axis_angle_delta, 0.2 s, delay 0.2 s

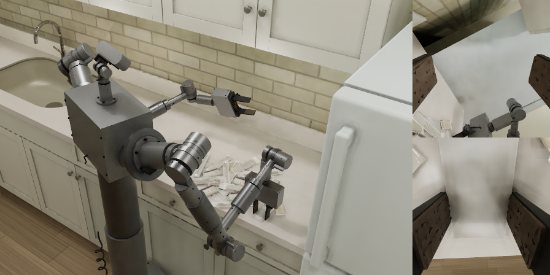R 396 -328 12, -1 1 -100, 26 -97 -1, 46. L 609 12 263, 41 -90 14, -44 -6 90, 78. Camera -553 -1268 1275, 48 67 -56, 81 -59 0

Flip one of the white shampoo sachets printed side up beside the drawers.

right rotation: 0.19 -0.78 -0.59 0.1; gripper: 4.2
left position: 0.7 -1.2 1.4; rotation: -0.96 0.26 -0.13 3.8
